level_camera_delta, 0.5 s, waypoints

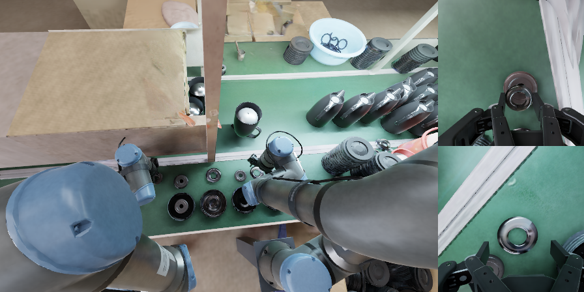R 243 856 244, 0 100 -1, 78 0 -63, 88. L -263 852 204, 0 100 0, 16 0 99, 43. Camera 896, 5 91 40, 100 -5 0

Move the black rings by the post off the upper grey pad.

R500500500500500500500 L426495479500500500460
